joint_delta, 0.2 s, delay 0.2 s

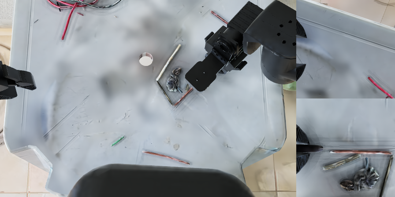R joints -72 -52 95 -114 20 19 76, 395 -181 28, 3 -4 -100, 69 72 -1, 14. L joints -7 87 -20 -125 158 35 57, 315 265 108, 10 -29 -95, 29 -91 31, 41. Camera 138 10 851, 20 -2 -98, -1 -100 2

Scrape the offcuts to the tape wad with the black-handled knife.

R503471485375488668554486 L500500500500500500500501
